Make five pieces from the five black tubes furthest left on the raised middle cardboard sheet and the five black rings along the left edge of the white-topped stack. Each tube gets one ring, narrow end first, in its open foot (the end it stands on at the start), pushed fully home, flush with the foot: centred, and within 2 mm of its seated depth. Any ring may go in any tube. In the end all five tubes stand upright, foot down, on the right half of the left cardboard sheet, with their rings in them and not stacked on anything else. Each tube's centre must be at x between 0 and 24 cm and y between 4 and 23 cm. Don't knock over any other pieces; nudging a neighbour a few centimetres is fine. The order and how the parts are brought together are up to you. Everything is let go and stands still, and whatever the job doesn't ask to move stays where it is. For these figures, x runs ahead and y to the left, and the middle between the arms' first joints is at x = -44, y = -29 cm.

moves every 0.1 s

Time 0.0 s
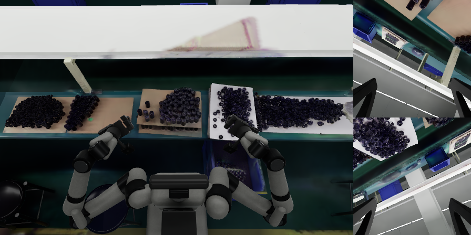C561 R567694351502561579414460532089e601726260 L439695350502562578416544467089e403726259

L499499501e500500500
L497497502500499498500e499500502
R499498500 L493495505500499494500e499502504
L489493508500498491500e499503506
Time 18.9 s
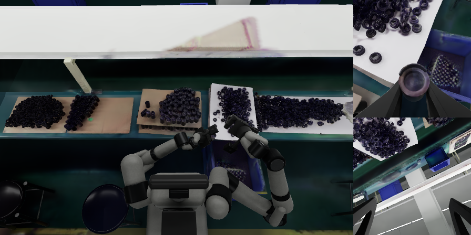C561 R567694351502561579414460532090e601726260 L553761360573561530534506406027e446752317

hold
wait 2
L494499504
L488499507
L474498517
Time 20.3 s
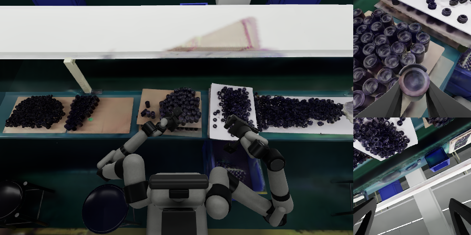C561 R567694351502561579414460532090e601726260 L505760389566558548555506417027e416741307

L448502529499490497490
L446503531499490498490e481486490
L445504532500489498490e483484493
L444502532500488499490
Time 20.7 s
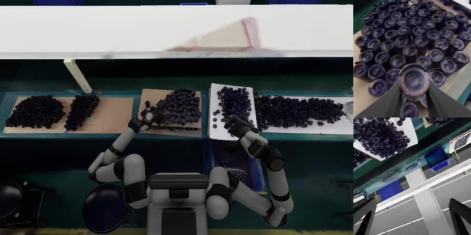C561 R567694351502561579414460532090e601726260 L486760400561556556566503425027e410737303

L443500534501488499490
L446501532500489498490
L446502532500489497490
L446500533501489497490
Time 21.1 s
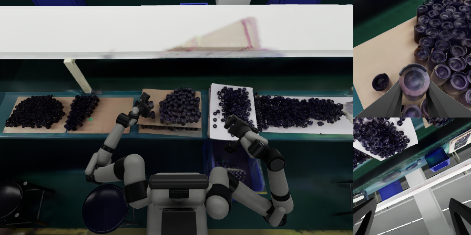C561 R567694351502561579414460532090e601726260 L459761415550555567579502439027e408735303

L446499533501489497490
L447503531501489497490
L447503531502490498490
L448514526501491499490
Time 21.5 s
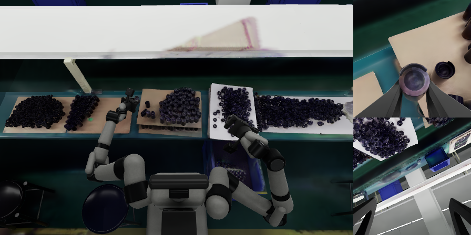C561 R567694351502561579414460532090e601726260 L436766427540555574588499453027e409734305

L447520523501492499490
L451525521501493499490
L453527520501493500490
L472533514502496499490
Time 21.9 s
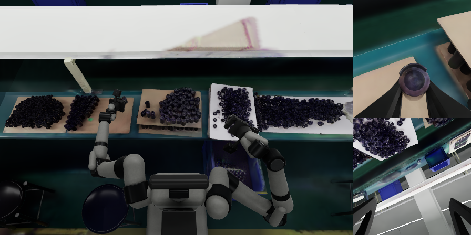C561 R567694351502561579414460532090e601726260 L416776433532555577593500462027e411735310

L488539509
L502537505
L506531502
L507513505
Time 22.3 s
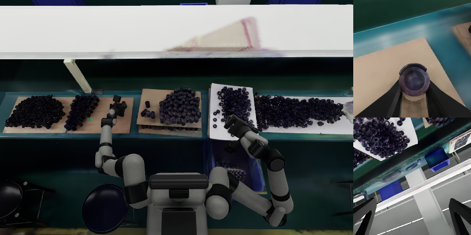C561 R567694351502561579414460532090e601726260 L411793434531554578593500464027e417738314

L505506505
L504505502
L504503501
L504500501500500500528
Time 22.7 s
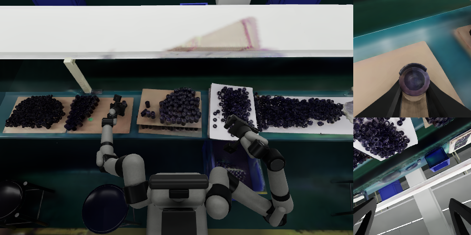C561 R567694351502561579414460532090e601726260 L411793436531553579593500463028e419738315

L504499502500500500528
L504499501500501500525
L503499501500501500507
hold
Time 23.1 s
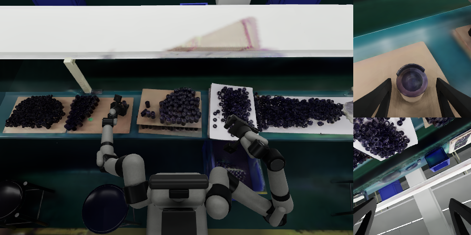C561 R567694351502561579414460532090e601726260 L412793436531553579593500463053e418738315

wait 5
L500494499
L499487498
L497472495
L491463491
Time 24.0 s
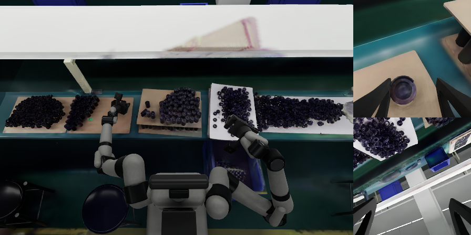C561 R567694351502561579414460532090e601726260 L415785435534553578592499460054e416737313

L495467489500502501500
L499474489500506501500
L510486486499512501500
L517490485499517500500
